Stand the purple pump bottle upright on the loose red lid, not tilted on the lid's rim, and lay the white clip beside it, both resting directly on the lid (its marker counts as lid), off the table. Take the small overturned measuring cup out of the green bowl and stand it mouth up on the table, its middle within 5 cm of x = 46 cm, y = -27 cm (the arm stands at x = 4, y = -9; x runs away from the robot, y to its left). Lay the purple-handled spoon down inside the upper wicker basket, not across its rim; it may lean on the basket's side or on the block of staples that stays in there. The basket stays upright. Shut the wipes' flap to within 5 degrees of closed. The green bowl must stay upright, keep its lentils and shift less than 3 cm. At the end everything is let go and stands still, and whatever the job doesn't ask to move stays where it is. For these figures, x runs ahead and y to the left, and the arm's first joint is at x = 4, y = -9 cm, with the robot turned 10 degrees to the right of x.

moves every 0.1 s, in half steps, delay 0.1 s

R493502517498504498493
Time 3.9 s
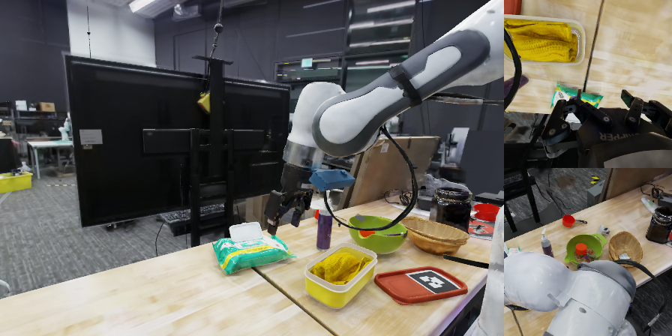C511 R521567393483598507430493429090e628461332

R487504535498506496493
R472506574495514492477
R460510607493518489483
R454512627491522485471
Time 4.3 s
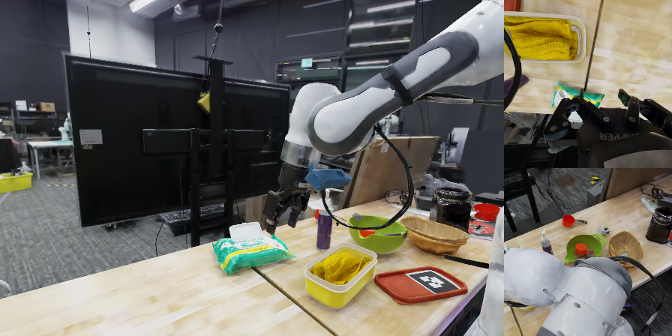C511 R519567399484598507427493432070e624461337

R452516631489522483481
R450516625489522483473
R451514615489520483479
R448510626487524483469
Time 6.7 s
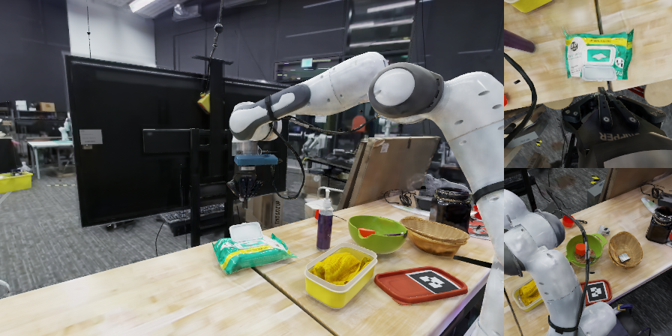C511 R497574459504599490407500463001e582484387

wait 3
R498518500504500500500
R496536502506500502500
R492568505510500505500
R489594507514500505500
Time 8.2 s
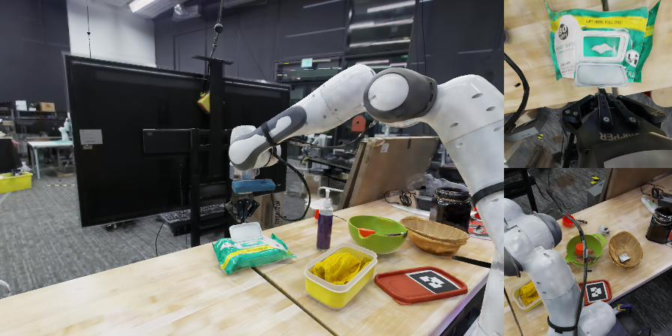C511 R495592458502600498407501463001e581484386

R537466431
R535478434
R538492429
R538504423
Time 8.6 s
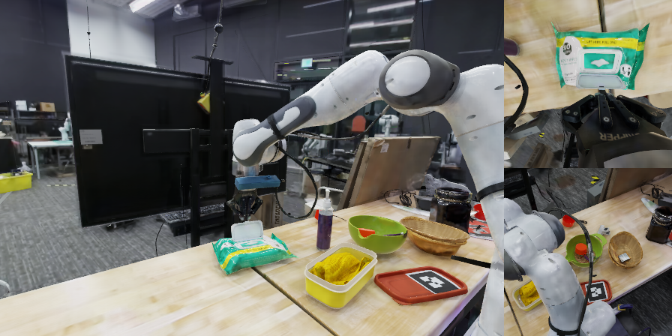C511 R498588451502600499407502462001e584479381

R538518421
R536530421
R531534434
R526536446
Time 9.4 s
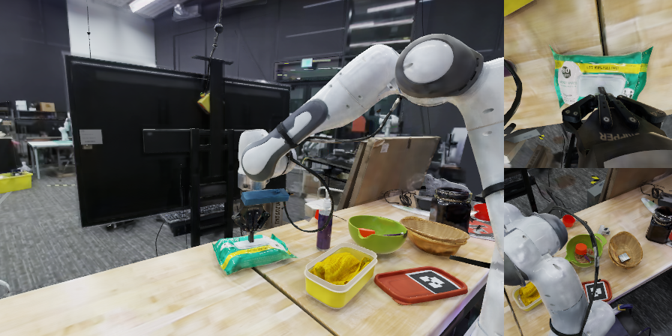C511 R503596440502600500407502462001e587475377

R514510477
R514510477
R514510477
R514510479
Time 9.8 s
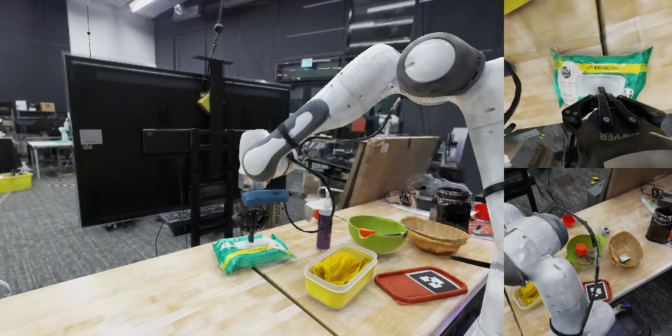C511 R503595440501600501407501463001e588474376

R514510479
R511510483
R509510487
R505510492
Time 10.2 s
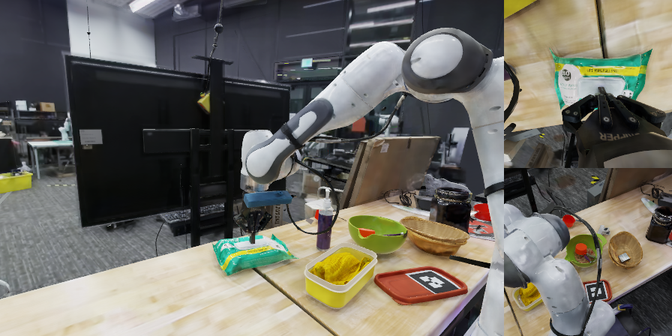C511 R504596437500600501407501463001e589473375

R502508496
R502508498
R502508498
R502508498
R500508498
R500508498
R500508498
R500508498
R500508498
R500508498
R500488498
R500468500
R505440512
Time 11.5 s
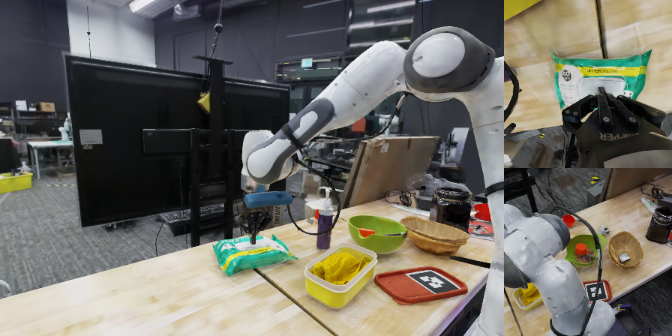C511 R504596437500600501407501463001e590472374

R508414529496498500500
R517404569494494500514
R524404604492488499500
R551418626490480499506
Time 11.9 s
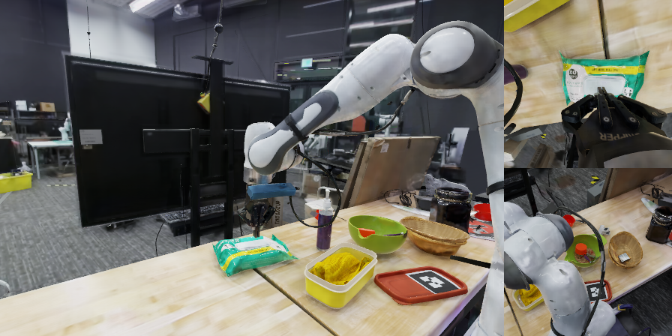C511 R508587441502600500408502462013e592471374

R572434636490474499500
R598450630488470497500
R615460621488468497506
R622464614486466497512
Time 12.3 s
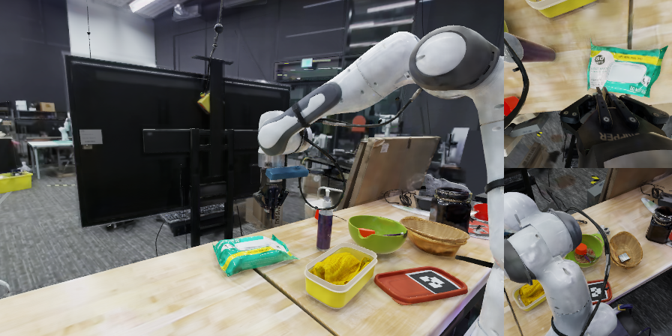C511 R525580458506600496412503452011e596471377

R626464610486466497510
R628460608486466497510
R630460610488466497506
R632462610488466495511
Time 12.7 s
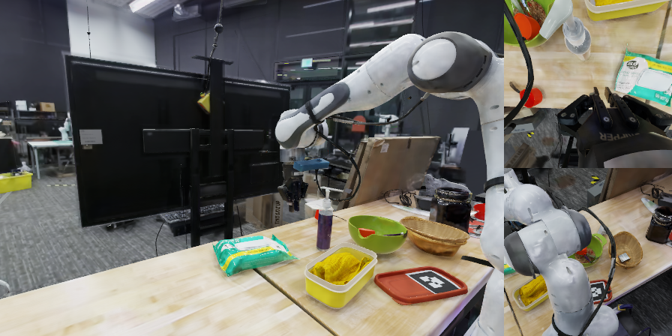C511 R547577470510599491420502440027e601471381

R636464613490464495505
R640466613490464493509
R646466615493464489500
R650466614493464489509
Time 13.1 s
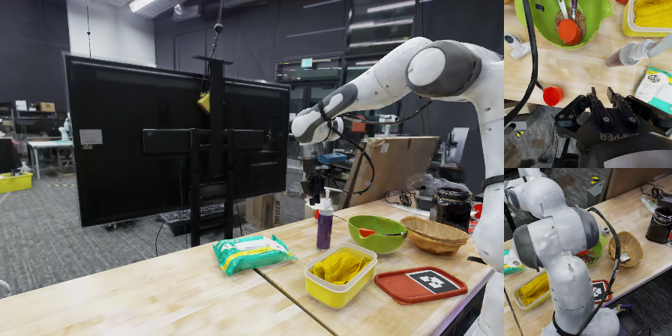C511 R569574482513598487430500429037e605473385

R652466614493462487500
R654468612493462487507
R656468612493462487500
R658476606493464487506
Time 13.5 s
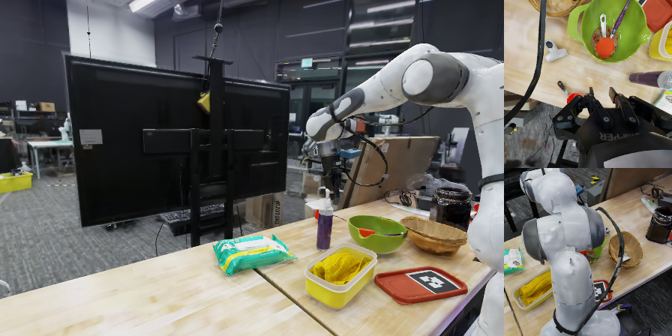C511 R592572494519597486442500419045e609476391

R663484603493464487500
R660506586493466487505
R657526572495468488500
R636542553495472488500
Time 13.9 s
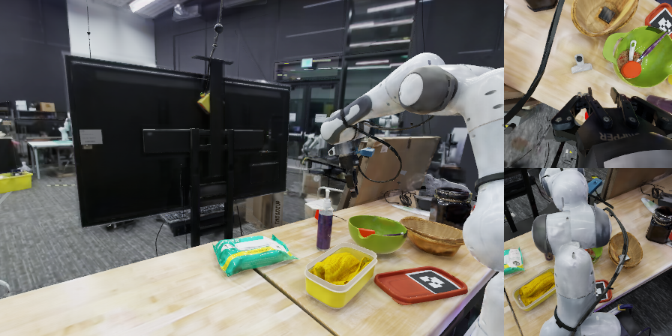C511 R616574502526596486454499411050e613480397

R617552543499474490500
R590550531501478492500
R573546522503482492500
R553528518502484494500
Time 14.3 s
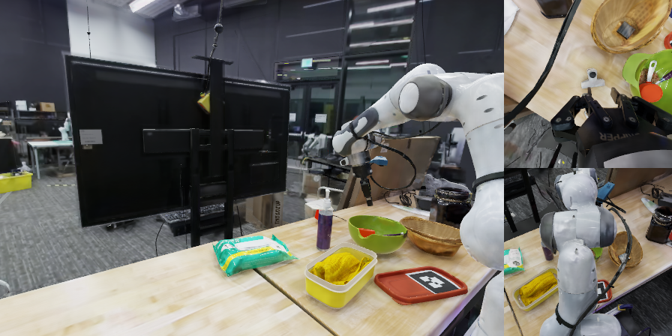C511 R631584504529594486461498408050e616482400

R541516519502486494500
R528500522502488494500
R522490526504490496500
R518486527504492496500
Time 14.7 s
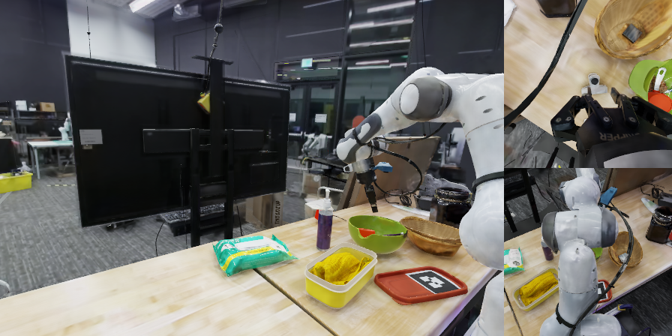C511 R634588503531594486463498407050e616482400

R518484529504492496500
R518482527504492496500
R518482527504492496500
R514484525502494496500
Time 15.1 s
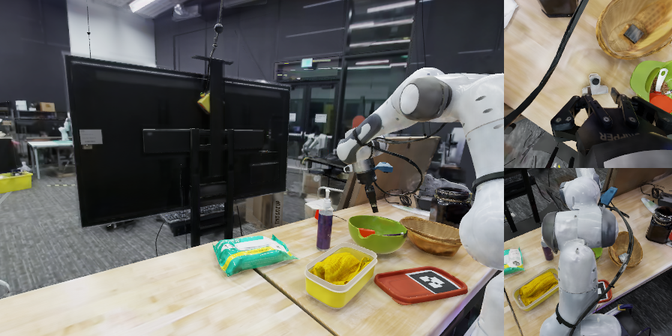C511 R635587504531594487465499406050e616482400

R509486519
R503492514
R499498508
R498504504
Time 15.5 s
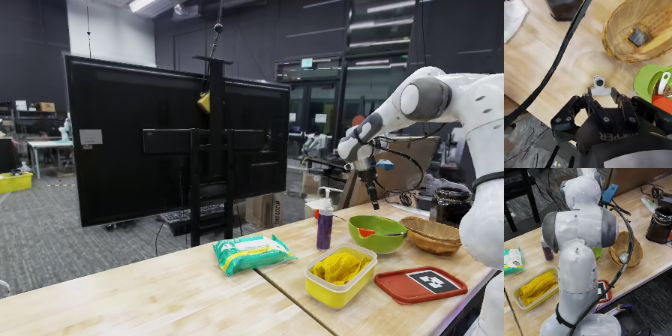C511 R636585507532594489467501406050e617483401

R498506500
R498504498
R500500496
R500496496
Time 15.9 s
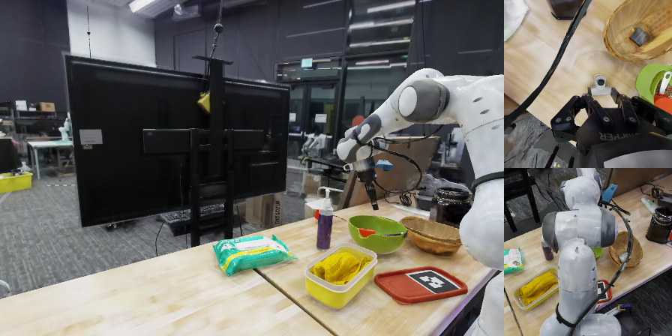C511 R636586507533594488467500406050e616483402

R500496496
R500498498
hold
hold
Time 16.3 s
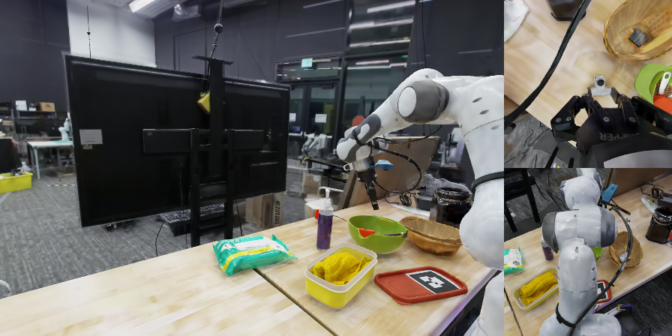C511 R636586507533594488466500406050e616484402

hold
R503518490502494500500
R507536483502488500500
R518568477502486500500
R526592476502486502500
R530594478502490502500
R531590484502492502500
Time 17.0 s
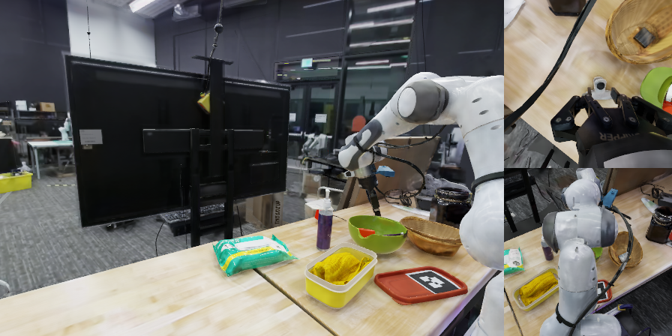C511 R639596504534593489471499404050e617484402

R525570492504494502500
R516550495504496504500
R508530499504496504500
R504514500504496504500
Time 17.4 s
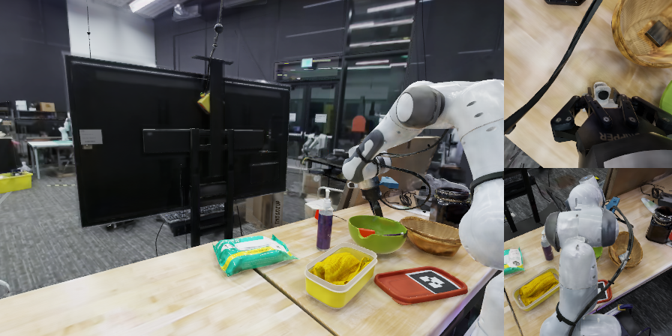C511 R642605503534593489472499404050e617486404

R502508500504496502500
R500506500
R500506500
R500506500
R500504498
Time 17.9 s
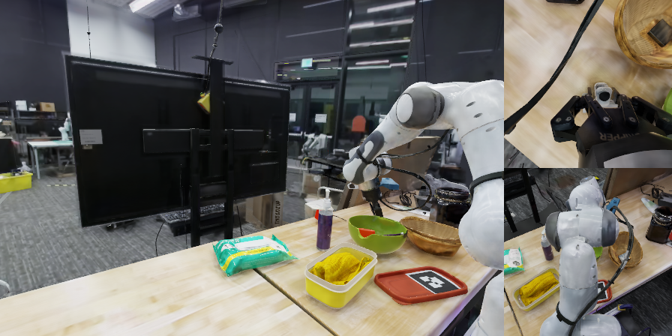C511 R642605503534593490473500404050e617486405

hold
hold
R498496496
R496494498
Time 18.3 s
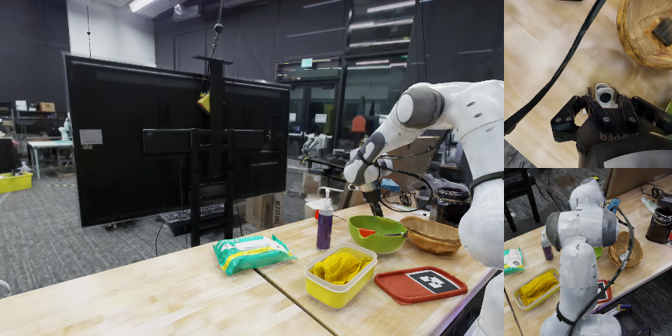C511 R643606503534594491474500403050e618486405

R496494498
R496496498
hold
hold
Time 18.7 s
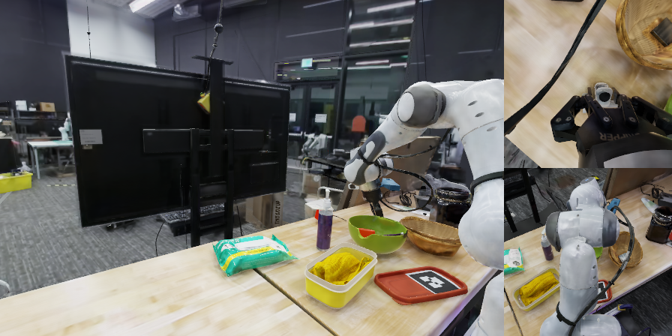C511 R642606503534594491474500403050e618486404

hold
hold
hold
R500500502500502500460
R500500502500502500460
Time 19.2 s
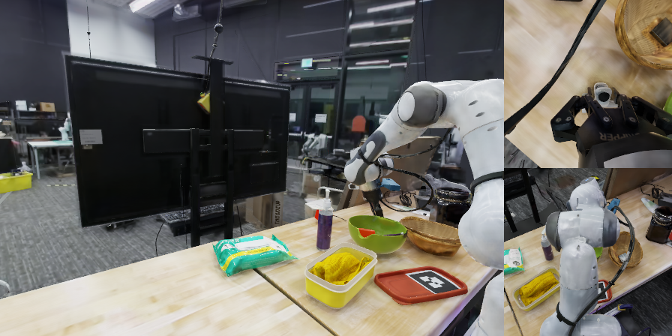C511 R642606502534594491474500403047e618486404

R500500502500502500460
R500500502500502500464
R500500502500502500468
R500500502500502500468
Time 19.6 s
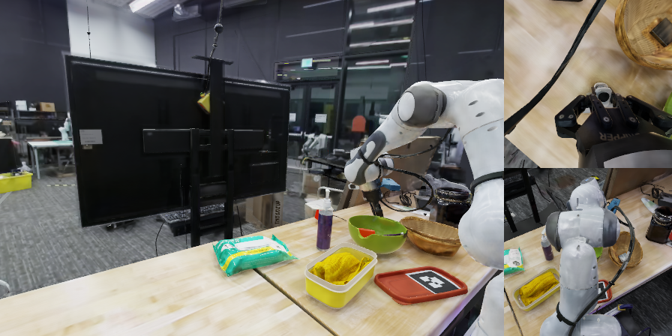C511 R643606502534594491474500403033e618486404

R500500502500502500468
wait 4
R492482503
R486466505
R474426500
R464390495500504500490
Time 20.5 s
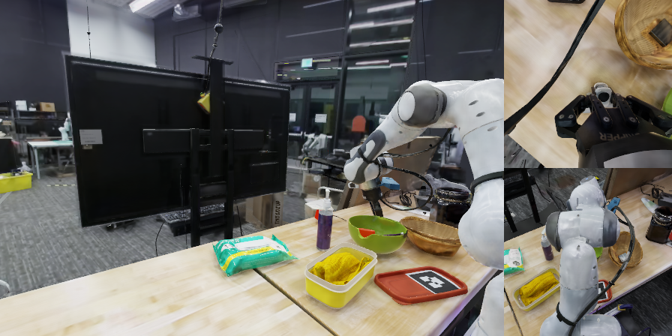C511 R642603504534594491473500404033e618484402

R459358481500510502490
R456340469500514502490
R454356446500520502490
R455376428500524504490
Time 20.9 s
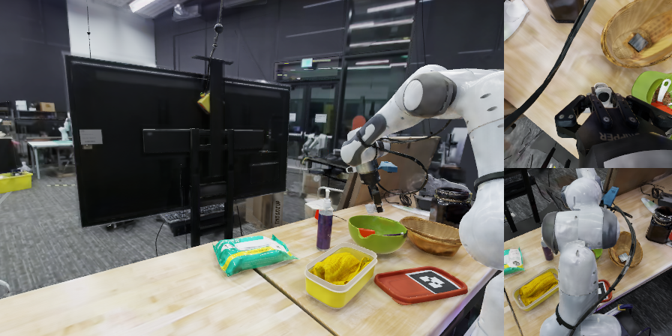C511 R637581502534593490468501405033e617478396

R456418396500530504490
R456452370500536504490
R456482340500542504490
R456496318500544504490
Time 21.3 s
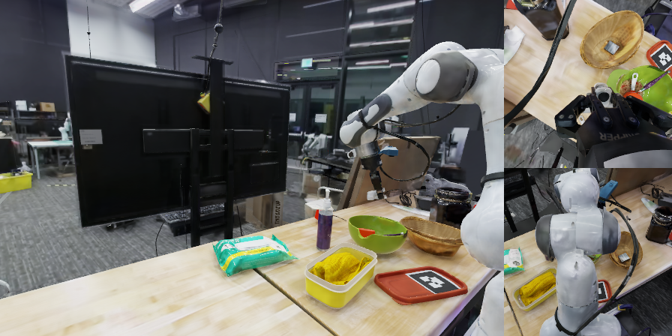C511 R632569489533593484453502412033e617471384

R455502306500546506490
R455502300502548506490
R455500298502548506490
R455500298504548506490
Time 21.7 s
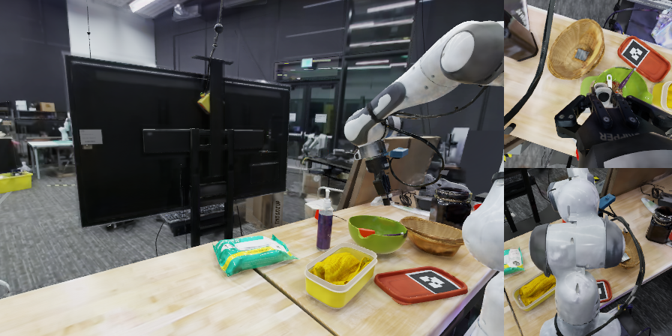C511 R627569464528593476433501426033e619464368

R455500300504548506490
R455500300504548504490
R453506302504548504490
R453514306506548504490
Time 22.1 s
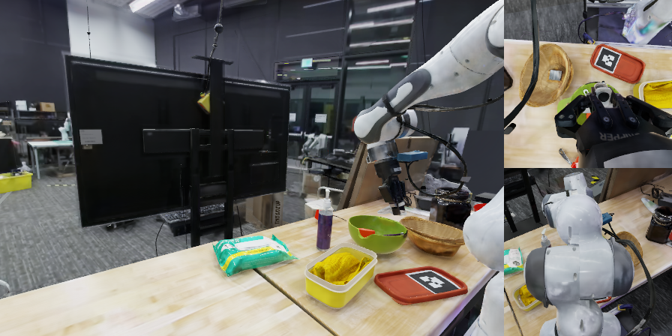C511 R622569438522593470417501444033e623461349

R452534318506544506490
R455550328506542506490
R457566356506534506490
R461576383508528507490
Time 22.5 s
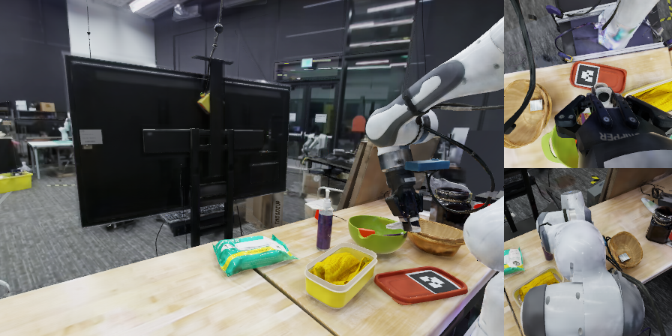C511 R617574413516592465407502462033e626461331

R464576415508522507490
R467572435508518507490
R471554456508512507490
R474540470506510506490
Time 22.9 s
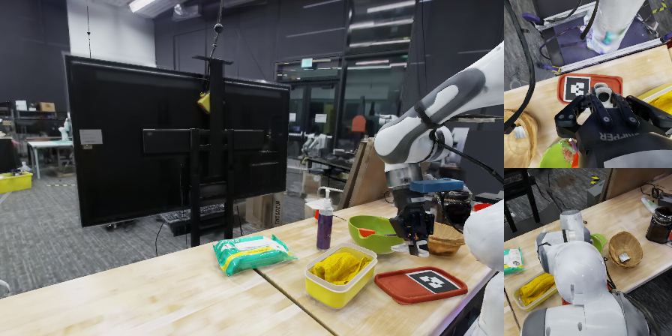C511 R615585402513593465404502471033e627463324

R477524484506506506490
R479512492506504506490
R478506498506502506490
R480504498506502506490
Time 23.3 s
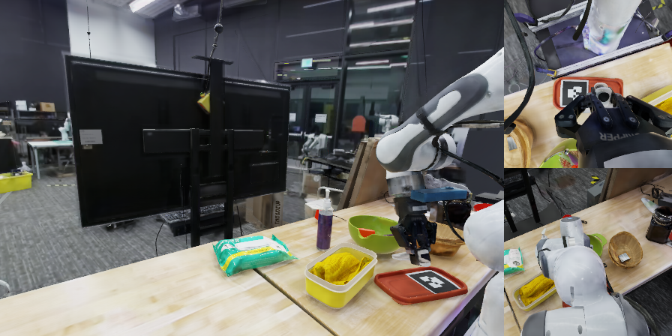C511 R614587400512593465404502473033e627463323

R480502498506502506490
R480502498506502506490
R484502497504502504490
R490502497
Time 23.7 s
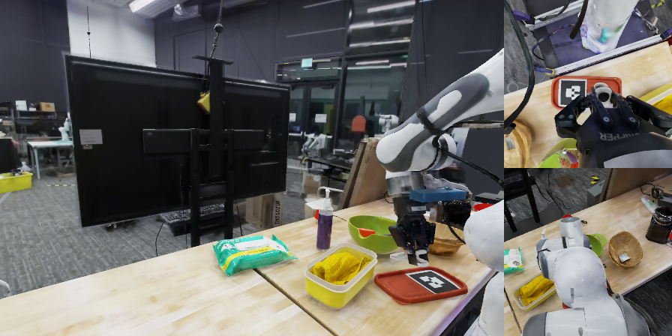C511 R612587400510594466404501473033e628463322

R496502498
R498500500
hold
hold
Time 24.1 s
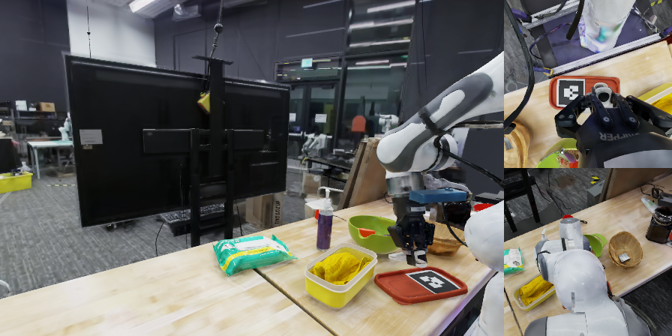C511 R611587400510594467404501474033e628464321

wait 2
R500516500
R498532500
R496558496
R492578493
R494580494
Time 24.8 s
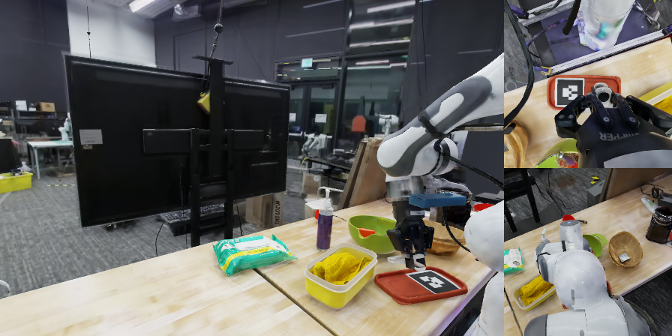C511 R611593400509594469403501474033e628463324

R496576494
R498558498
R500544500
R500528500
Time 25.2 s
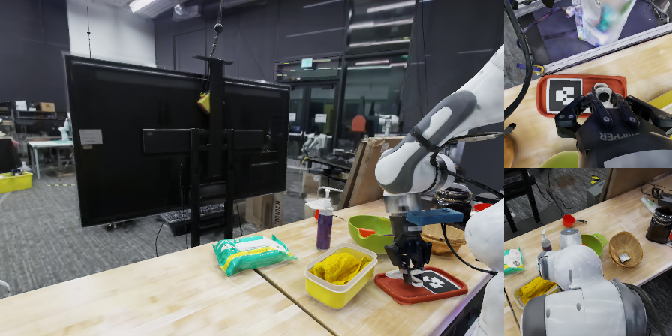C511 R610602399509594468403501474033e626461331

R500516500
R500510500
R500506502
R500506502
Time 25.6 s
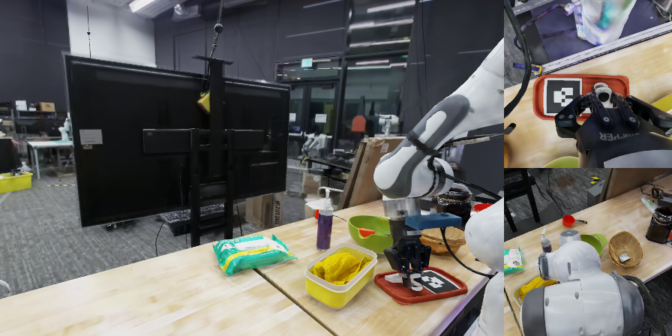C511 R610603399510594467403501474033e625461334

R500506502
R500504500498500500522
R500504502498500500522
R500500502500500500522
R500500504500500500515
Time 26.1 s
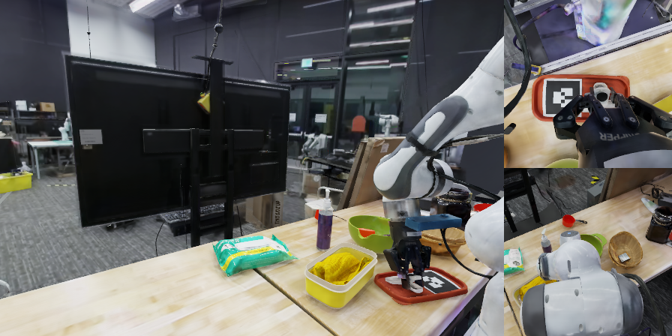C511 R611604399510594467403501474049e625461335

R500498504500500500505
hold
hold
hold
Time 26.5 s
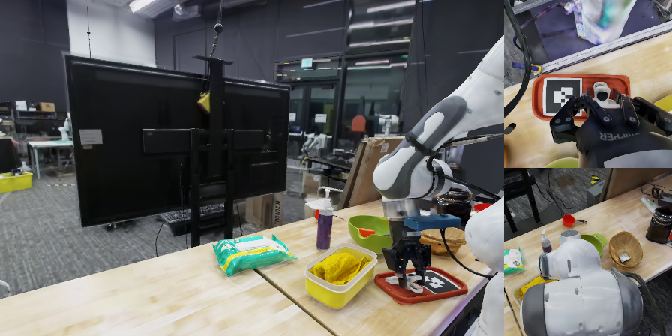C511 R610604399510594467403501474055e625461335

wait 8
R498478502
R498458504
R495420512500498502500
R492388519
R486382531514488505500
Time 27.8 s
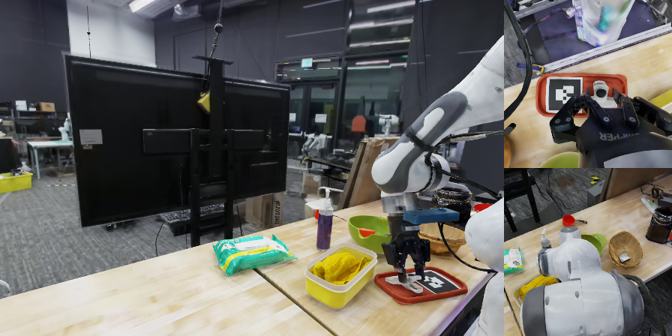C511 R610597401510593465403501474055e626461331

R481388541521480510500
R470402552535464517510
R465412564545452519510
R458430575550444526515
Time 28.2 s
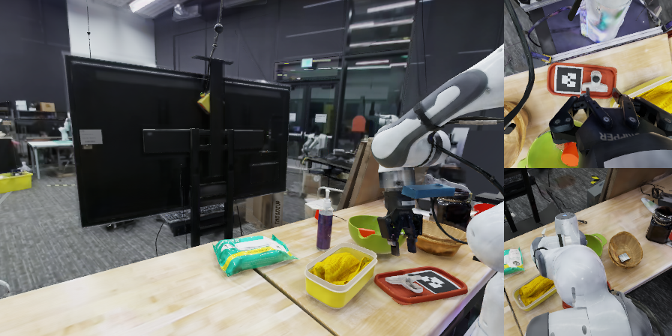C511 R605582409507597478407499462065e631464321

R455444585556438530507
R457464589556436534512
R457478587553436538507
R455478587551434542512
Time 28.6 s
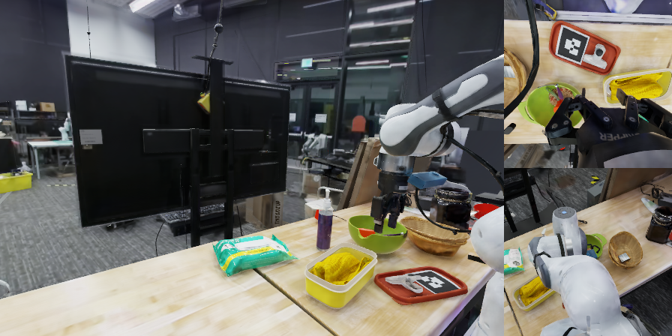C511 R598574424493600505422497437079e638468315

R449472586547434546507
R445464584542436549509
R445458584538436551500
R450458580533442547500
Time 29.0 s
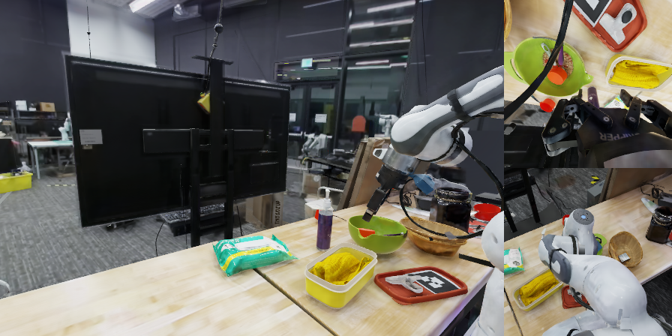C511 R590570436464592518446496416089e649469320

R456458579529448542500
R464464572523456534500
R471470564522464530500
R478478550517472519500
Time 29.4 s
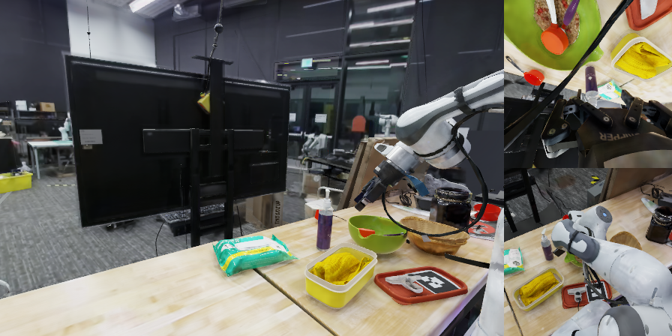C511 R584565445441579517467496406089e660471330

R485484537515478513500
R492488523512486507500
R497492516508490503500
R501494510506494500500
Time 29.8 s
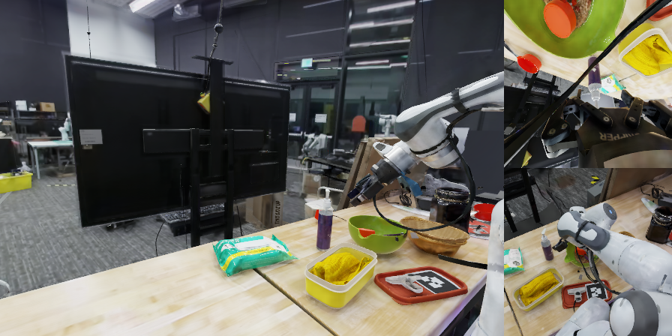C511 R582563449436575516474498403089e664473336

R503496508506494500500
R504496506506494500500
R504496506504496500500
R502496504
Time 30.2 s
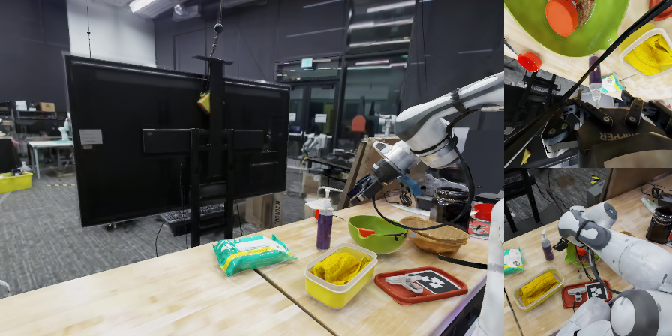C511 R582563450435575516475499403089e664473337

hold
hold
hold
hold
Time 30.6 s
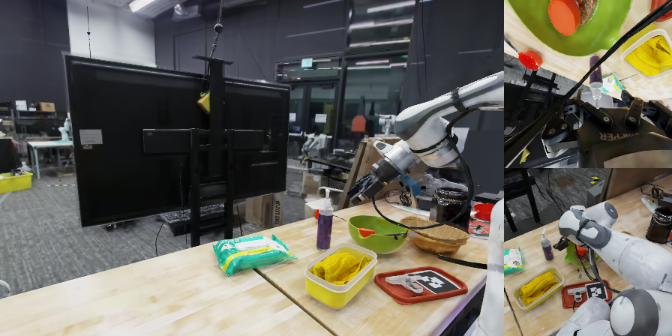C511 R582563450435574516476500403089e664472337

hold
R488512503
R475524506
R453550512
R438572523
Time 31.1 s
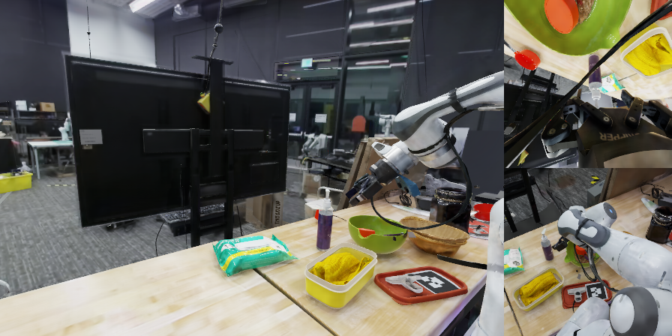C511 R579564450434574514477498403089e663472341

R432584527
R432588525
R444576524504502494493
R456562525504502494493
